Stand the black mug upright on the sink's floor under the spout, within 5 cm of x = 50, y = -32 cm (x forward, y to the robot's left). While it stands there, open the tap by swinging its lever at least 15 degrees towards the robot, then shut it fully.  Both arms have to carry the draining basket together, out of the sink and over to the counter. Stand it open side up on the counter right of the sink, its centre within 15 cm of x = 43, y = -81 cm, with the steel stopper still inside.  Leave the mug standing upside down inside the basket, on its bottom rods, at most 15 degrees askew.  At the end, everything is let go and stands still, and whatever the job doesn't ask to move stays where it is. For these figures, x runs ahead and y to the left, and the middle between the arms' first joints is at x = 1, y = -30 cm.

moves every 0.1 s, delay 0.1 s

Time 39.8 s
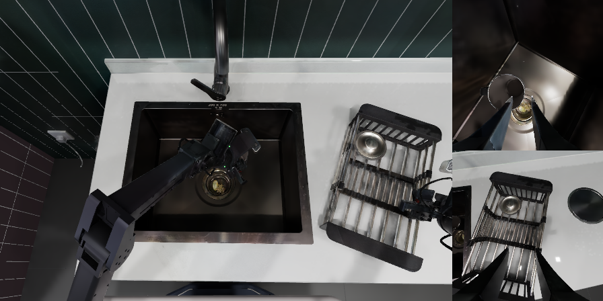C568 R602651285514580559596504473044 L504709319548583528552499414032

L497511499
L499509498
L499508497
L499507497
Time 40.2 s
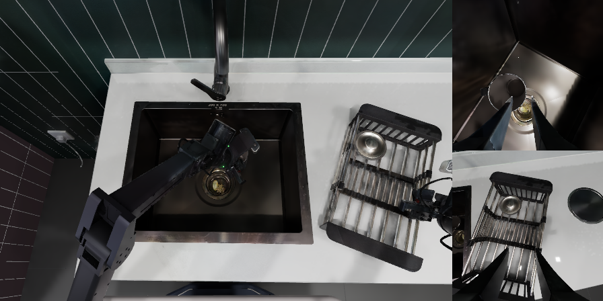C568 R602651285514580559596504473044 L504711320547583528551500414032

L499507497
L499507497
L499506498
L500504498
L500502498
hold
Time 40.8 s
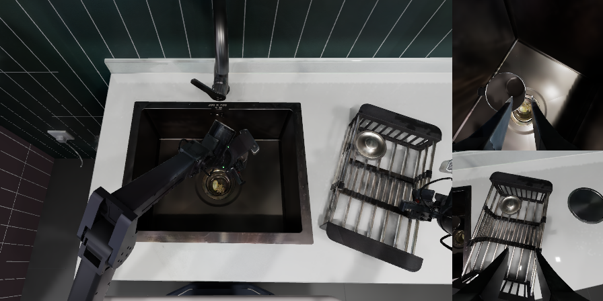C568 R602651285514580559596504473044 L503712320547584527551499414032

hold
L504509501
L507516503
L509518503
L508509504
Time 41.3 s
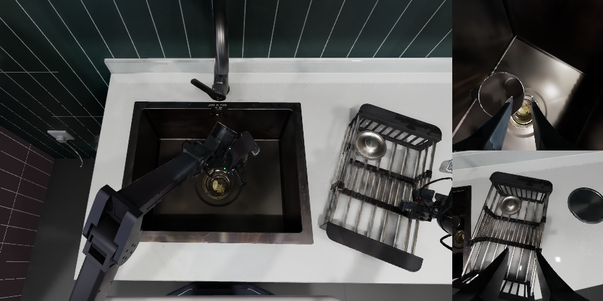C568 R602651285514580559596504473044 L504717319546585526550498414032

L507505505
L505505505
L505506504
L505505504
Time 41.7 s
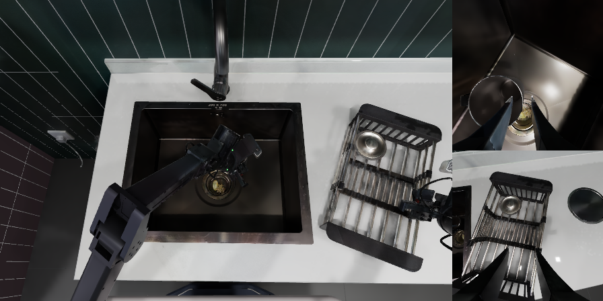C568 R602651285514580559596504473044 L506721320547585526550499413032

L505504504
L504504504
L504503504
L504502504
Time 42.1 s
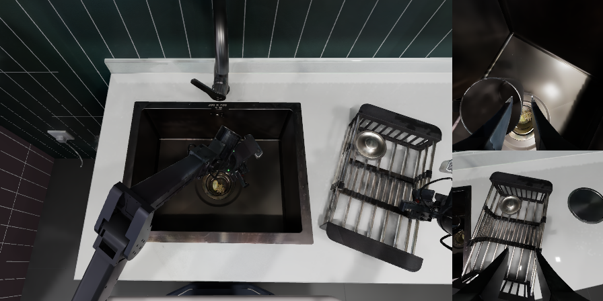C568 R602651285514580559596504473044 L507723320547585525550499413032

L503500503502499499467
L502499502502499499467
L501499502501499500481
L501498502501499500494
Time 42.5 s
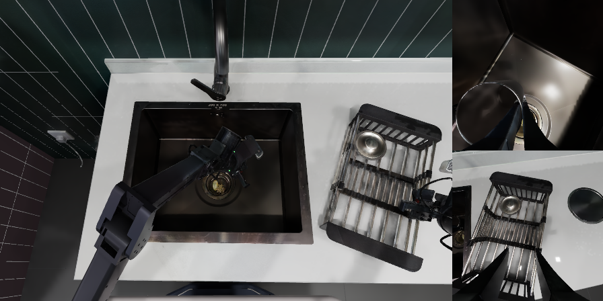C568 R602651285514580559596504473044 L507724321547584526550499413007

L501498502501500500494
L501498502501500500494
L501498502
L501498502
L501498501
L501498501
L501498502
L501498501
L500498501
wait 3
R495499499501499501500 L500485496499499499494
R490498498503497503500 L498470491497498498494
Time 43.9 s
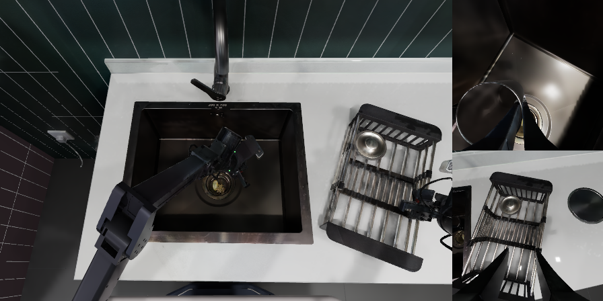C568 R602651285513580559596504473044 L507724321547584526550499413007

R486497497504496504500 L499460488496498497494
R490498498502497503500 L501471492497499497494
R490497498502497504500 L501476487492498495494
R487497496503496505500 L499474481487496494494
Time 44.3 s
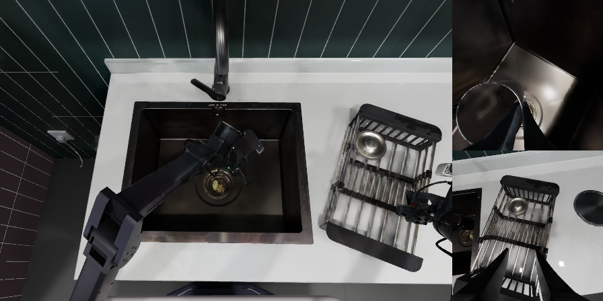C568 R598650284508577563597508478044 L507712318549584525552495415007

R486497496504496505500 L500469483487496492494
R485497496504496506500 L502465485486495491494
R482497495504495506500 L502464484484494490494
R487498496503496505500 L501474487487496493494
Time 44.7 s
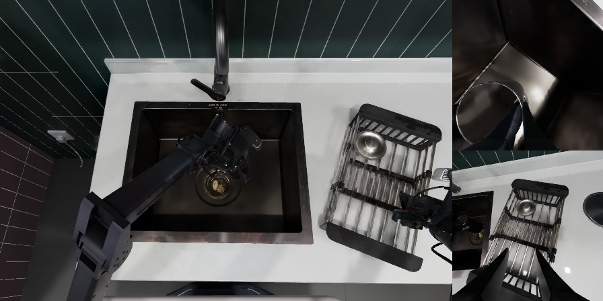C568 R592648283500574568597515484044 L508702312554582516557478421007

R486498496503496505500 L503473488487496491494
R483497495504495506500 L502470487484495490494
R478495495506494508500 L503464485481494488494
R478495495506494508500 L505461486481494487494
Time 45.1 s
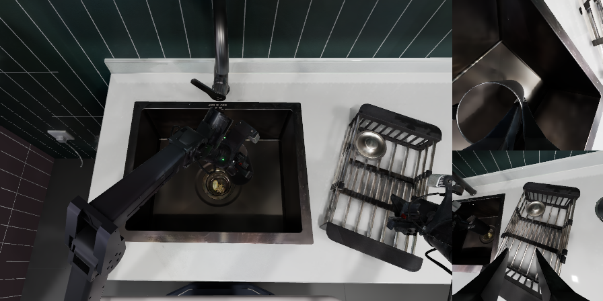C568 R586647282491569572597522491044 L509691308562579507560459431007

R478495495505494508500 L505463485480494487494
R479494496506494508500 L505464484479494487494
R478495495506494509500 L505464485479494487494
R478494495506494509500 L505463486479494487494
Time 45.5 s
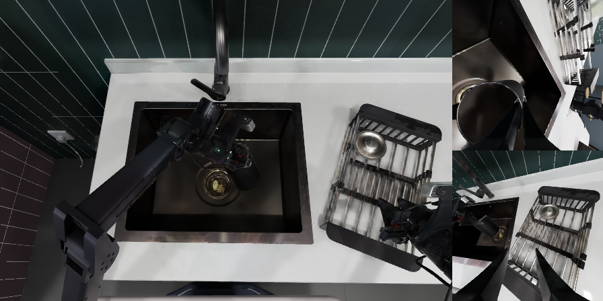C568 R578645280479562576595531501044 L511679304572570497559438448007

R479493496506494508500 L504463486479494487494
R479493496506494508500 L504464486479494486494
R478493496506494508500 L504465486479494486494
R478493496506494508500 L505466488479495486494
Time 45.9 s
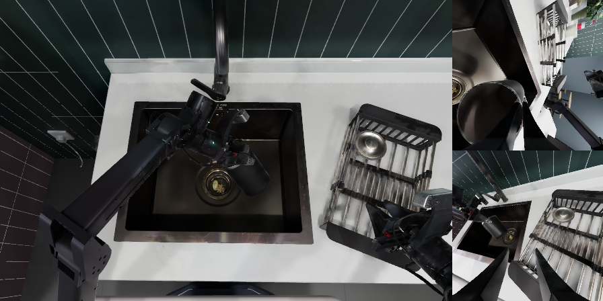C568 R570642277468554578592539511044 L513666301581558491554421470007

R478493496506494508500 L504466489479495485494
R479493496506494508500 L503466489479495485494
R479493496506494509500 L503466490479495485494
R479493496506493509500 L503467490480495485494
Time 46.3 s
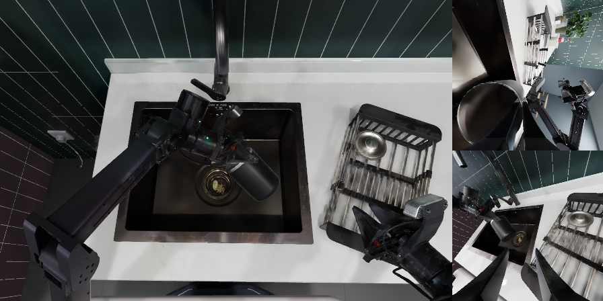C568 R562640275458544579587545521044 L515656299589544489543410495007

R479493496506493508500 L503467491480495485494
R479493496506494508500 L502467492480496485494
R479492496506494508500 L501467492480496485494
R480492497506494508500 L501468492481496486494
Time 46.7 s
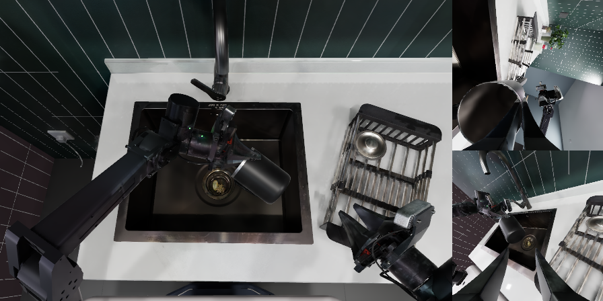C568 R554638273448533579580550533044 L516645298596527491528406520007

R480492497505494508500 L501469493481496486494
R480492496505494508500 L501470493481496486494
R480491496506494508500 L501471493481496487494
R481492497506495508500 L501470494482495488494
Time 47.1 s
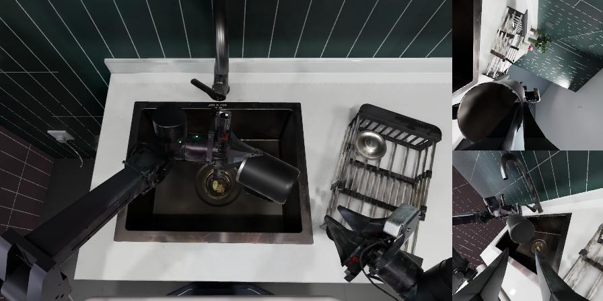C568 R546635271438521576572554543044 L516636297599510496511411544007

R483492497505495507500 L500473496484495489494
R487492499504497506500 L500477498486495490494
R490494500503498505500 L499482499488495492494
R495496501502500504500 L500487500493497495494
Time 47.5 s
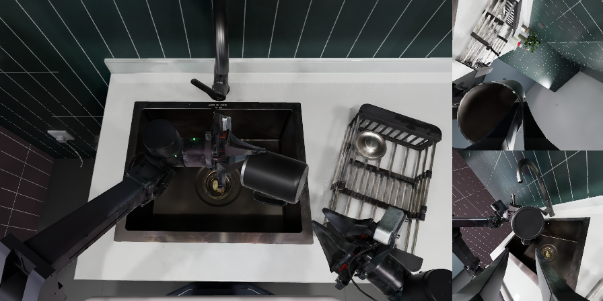C568 R539633269431511571564556553044 L517627296600497501497420561007

R497497502502501503500 L499488500494497495494
R496497502502500503500 L499489500494497495494
R495497501502500503500 L500488500494497495494
R495496500502500503500 L500488500494497495494
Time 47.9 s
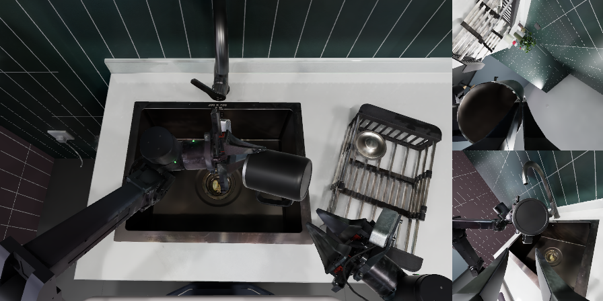C568 R536632268429506570560557556044 L517624296600493505491426567007

R495496501502500503500 L499488500494496495494
R497497502 L499490500495497496494
R500498503 L499492501497498497494
R502499503 L499495502
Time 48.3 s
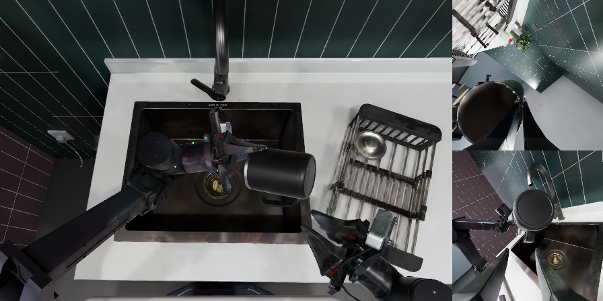C568 R534631268427503568557557559044 L517621296599489508486431572007

R502500503 L499497502
R502500503 L499497501
R502500503 L499497501
R501500502 L499497501
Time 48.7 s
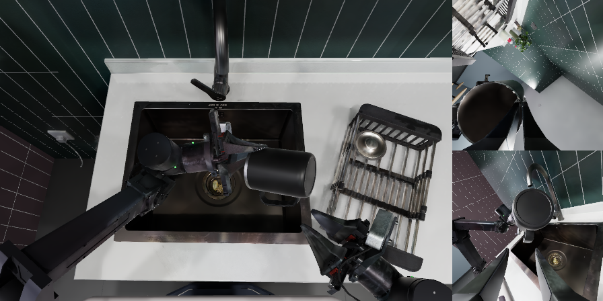C568 R534631268428502569557557558044 L517620296599488509486432572007

L500498500
hold
hold
hold
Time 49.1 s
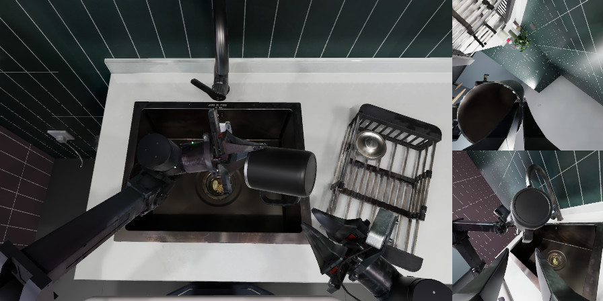C568 R534631268428502569558558558044 L516620296599488510485432572007

hold
R493505508499499506500
R488510514498499511500
R488508515499500512500
R494499509501500508500
R494495508502500504500
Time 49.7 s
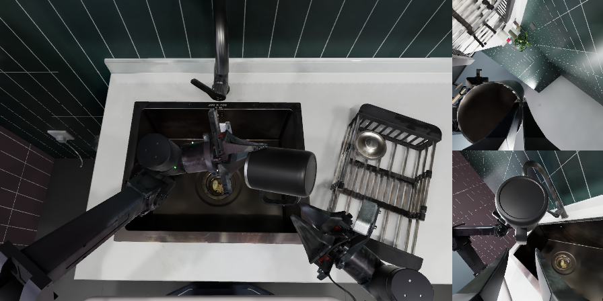C568 R530635273427497568550566556044 L517620296599488510485432572007

R492495508
R492497508
R494495506502501501500
R495495506
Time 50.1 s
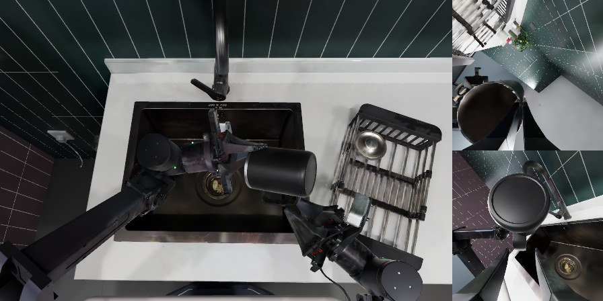C568 R527635276427495568548568556044 L517620296599488510485432572007

R496495506
R496495505
R496495504
R497496504501500501500
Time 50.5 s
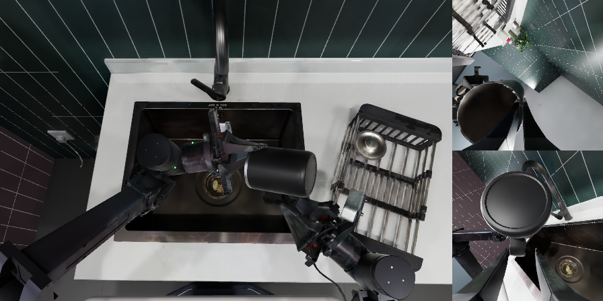C568 R525635278427495568547568556044 L517620296599488510485432572007

R498496502501500501460
R499496501501501501460
R500496500501501500470
R502498501501501500483
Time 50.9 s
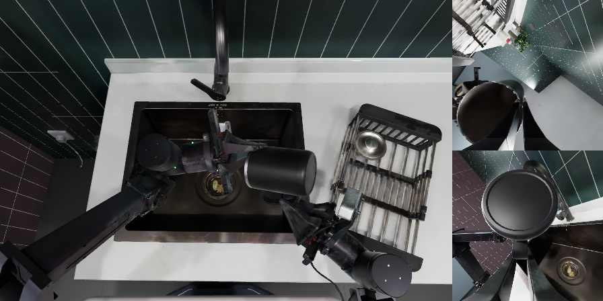C568 R524635278427494568547568557018 L516620297599488510484432572007

R502498502501501500483
R501498501501501500483
R501498501
R502498501
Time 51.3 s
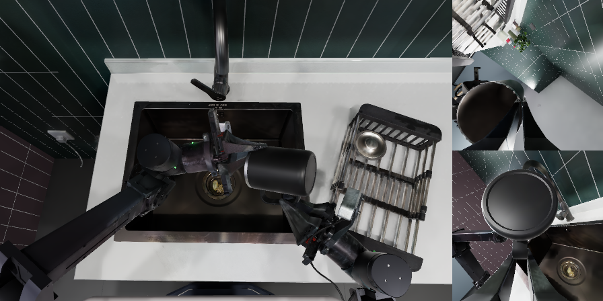C568 R524635278427494568547568557018 L516620297599488510484432572007

R501498501
R501498501
R501498501
R501498501
R501498501
R501499501
R501499501
R501499501
hold
R501499501
hold
L500500500500500500522
L500500500500500500522
L500501501500500500516
R495500495500495499490 L500504502
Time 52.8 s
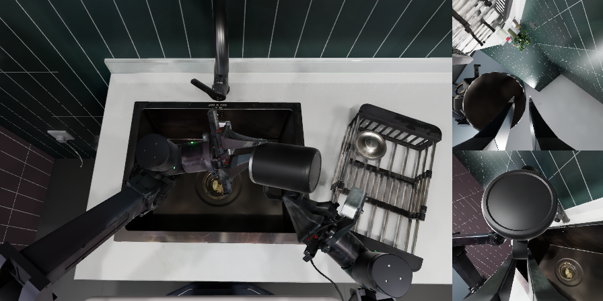C568 R526634280430494571549568554018 L516619296599487509484432571026

R495500495500496499490 L500504502
R496499496500497500490 L500504502
R498499498 L500504502
L487509505
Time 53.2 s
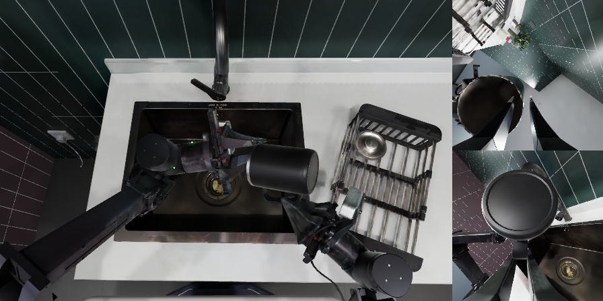C568 R525635279428494569548568555018 L516619296599487509484432571028

L473513507
R513500496497501493490 L465513506
R527502492494503486490 L465508503
R534507490491504482490 L466507501
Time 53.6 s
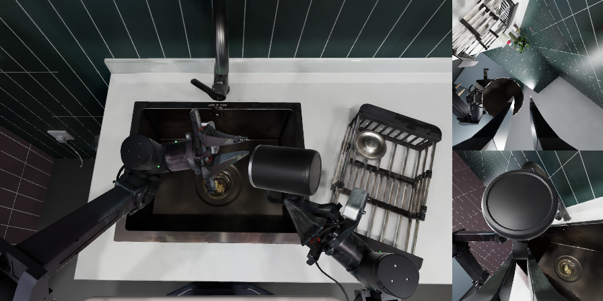C568 R528633278428498570551566555018 L506624299599488511484433573028

R533514489487504481490 L465508501
R532515488486503481490 L478504500
R532514486487502482490 L493499498
R531513484488501482490 L501498496
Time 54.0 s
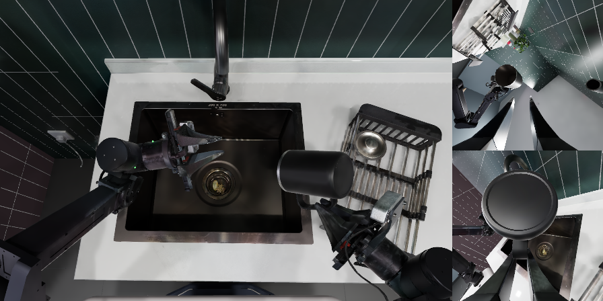C568 R542634275437523574571557542018 L496627301599487511483433572028

R530513483488501483490 L501499497
R529511483489500483490 L500499497
R528509482489500484490 L500499498
R528508482489501484490
